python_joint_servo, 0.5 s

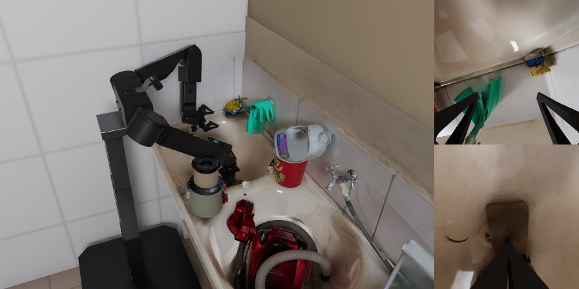R joints -52 -8 108 -25 -34 30 23, 471 50 32, 17 19 -97, 98 10 20, 0. L joints -81 -163 16 114 -13 -39 -80, 450 226 331, 94 0 -34, 10 95 29, 99. Camera -212 -1445 1393, 31 76 -56, 93 -38 0
right.servo_j([-0.912, -0.141, 1.892, -0.442, -0.598, 0.522, 0.401])
right.gripper.move(0.000)
left.servo_j([-1.410, -2.853, 0.278, 1.994, -0.221, -0.674, -1.389])
left.gripper.move(0.099)

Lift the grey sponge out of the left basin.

right.servo_j([-0.894, -0.188, 1.910, -0.335, -0.577, 0.553, 0.340])
left.servo_j([-1.417, -2.853, 0.278, 1.992, -0.219, -0.674, -1.395])
